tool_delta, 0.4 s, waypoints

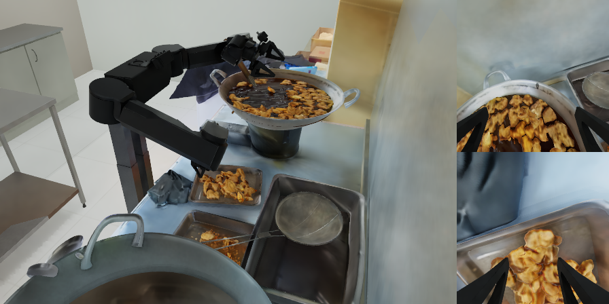R -102 866 1117, -4 100 -4, 47 6 88, 56. L 181 443 1214, 88 35 -32, -43 31 -85, 99. Camera 924, 0 56 83, 100 0 0

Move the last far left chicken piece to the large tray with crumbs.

R505514528500500501499
